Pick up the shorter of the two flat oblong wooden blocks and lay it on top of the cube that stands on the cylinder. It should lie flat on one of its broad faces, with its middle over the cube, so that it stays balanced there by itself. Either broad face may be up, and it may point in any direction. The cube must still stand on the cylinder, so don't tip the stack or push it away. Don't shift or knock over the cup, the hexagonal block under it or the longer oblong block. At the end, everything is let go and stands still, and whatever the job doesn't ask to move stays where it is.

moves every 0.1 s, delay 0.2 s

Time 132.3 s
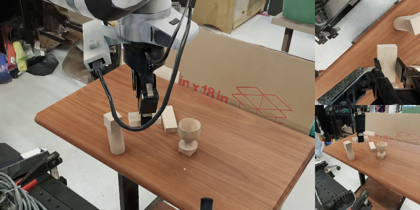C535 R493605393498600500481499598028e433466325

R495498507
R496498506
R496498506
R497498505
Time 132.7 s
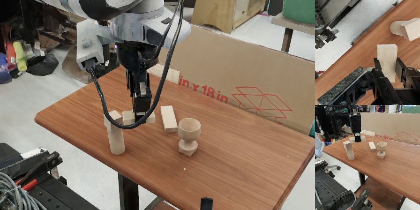C535 R491605394498600500481499598028e432466325

R500497504
R502497503
R504497503
R504497503
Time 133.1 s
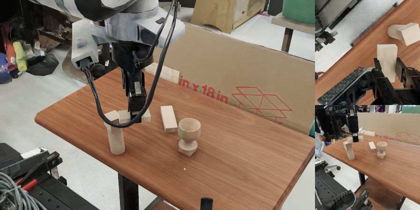C535 R489606395498600500481500598028e432466325

R504497502
R503497502
R502498502
R502499501
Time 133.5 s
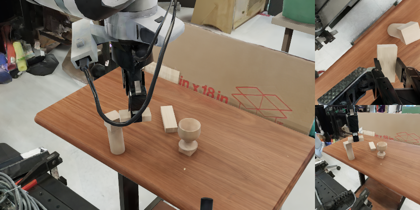C535 R489605396499600500482500598028e432466325

hold
hold
hold
R495500505
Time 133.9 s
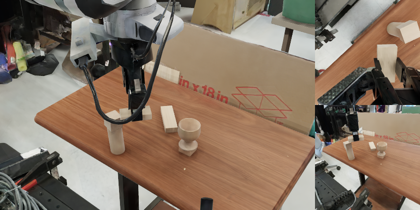C535 R489605396500600500482500598028e431466325

R488500509
R480500515
R474501518
R479501514
R481502513
R483503511
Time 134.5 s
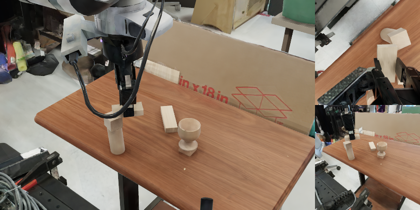C535 R484605400500600500482500598028e430466326

R484504510
R487504508
R491508506
R494510504
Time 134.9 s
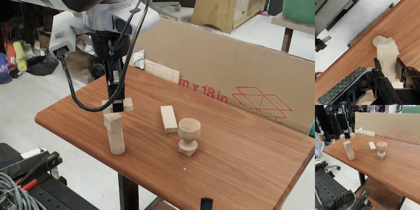C535 R480605403501600500482500598028e430466326

R495513503
R495515503
R496514503
R497514502
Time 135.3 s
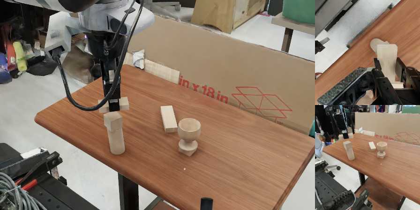C535 R478606405501600500482500598028e429466327

R498515502
R498513502
R498511502
R498509501
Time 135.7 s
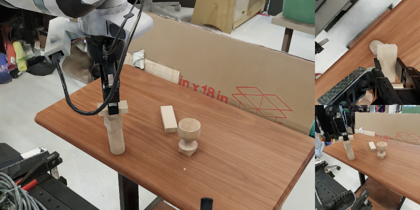C535 R477608405501600500482500598028e430466328

R498507502
R499506501
R500504501
R501502501
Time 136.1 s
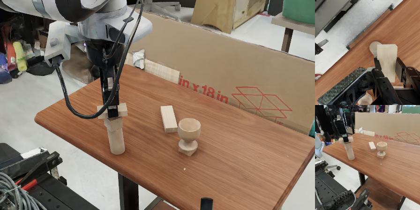C535 R477610405501600500482500598028e431467330

hold
R502499501
R502498501
R502498501
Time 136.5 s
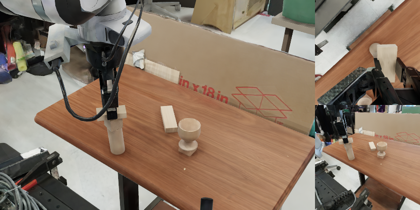C535 R476611405500600500482500598028e431467330

R501499500
hold
hold
R499501499
R499502499
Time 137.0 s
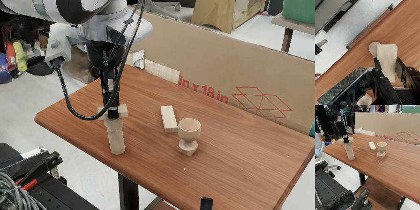C535 R477610405501600500482500598028e431467330

R499502499
R500502499
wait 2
R500500500500500501530
R500500500500500501530
R500500500500500501530
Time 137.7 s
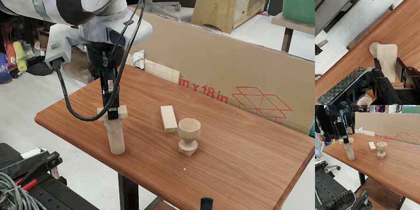C535 R477611405500600500482500598028e432467331

R500500500500500501522
R499500500500499501513
hold
hold
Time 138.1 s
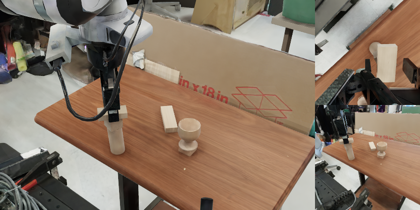C535 R477611405500600500482500598056e432467331

hold
hold
hold
hold
